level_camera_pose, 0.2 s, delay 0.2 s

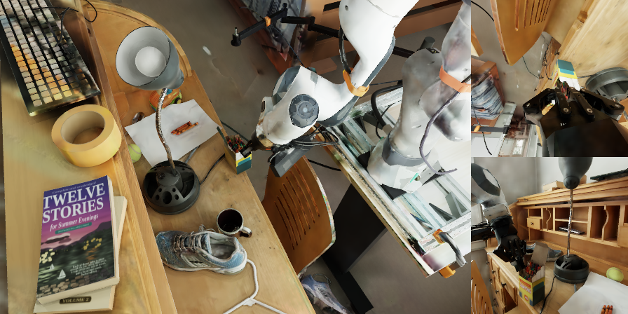R 42 838 604, -29 88 37, -72 5 -69, 11. Camera 954, 0 83 56, 100 0 0
R510709401471588537428505431011

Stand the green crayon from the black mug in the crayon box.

R511693401479594526428503431011
